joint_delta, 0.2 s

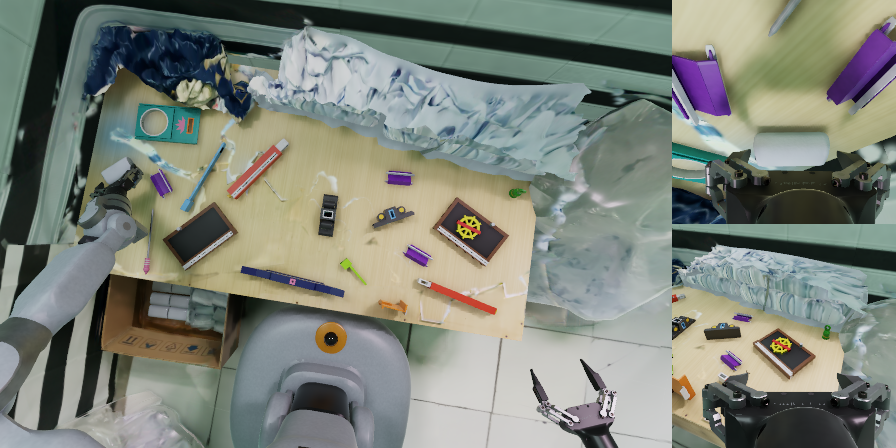R joints -145 50 112 122 58 -29 -45, 300 -460 265, 76 29 -58, 35 -94 0, 102. L joints 146 31 -61 -69 37 7 27, 582 674 26, 52 50 -69, -67 74 4, 101. Camera 473 15 987, 6 2 -100, 15 -99 -1

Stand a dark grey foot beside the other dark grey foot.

L447470515436523505531501
